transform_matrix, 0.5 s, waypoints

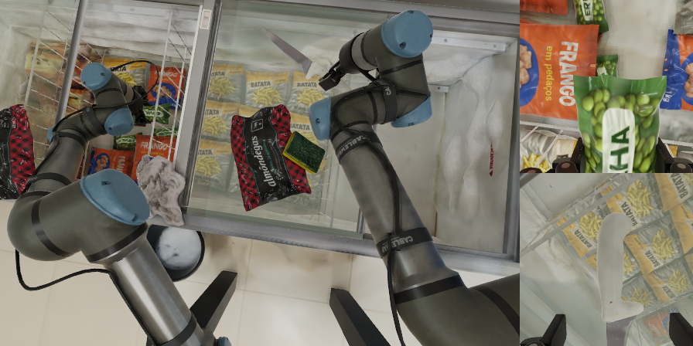R 833 -10 543, 17 27 -95, -85 52 0, 88. L 718 601 258, -3 -4 -100, 99 12 -4, 57. Camera 462 83 1343, 9 7 -99, 14 -99 -6
right matrix: -0.496 -0.851 0.170 0.833 -0.807 0.524 0.271 -0.010 -0.320 -0.003 -0.947 0.543; gripper: 0.088
left matrix: -0.125 0.992 -0.034 0.718 0.992 0.124 -0.037 0.601 -0.033 -0.038 -0.999 0.258; gripper: 0.057

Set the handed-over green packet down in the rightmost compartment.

right matrix: -0.384 -0.913 0.135 0.785 -0.863 0.407 0.300 0.026 -0.329 -0.001 -0.944 0.609
left matrix: -0.053 0.998 -0.034 0.716 0.998 0.051 -0.046 0.606 -0.044 -0.036 -0.998 0.473; gripper: 0.016
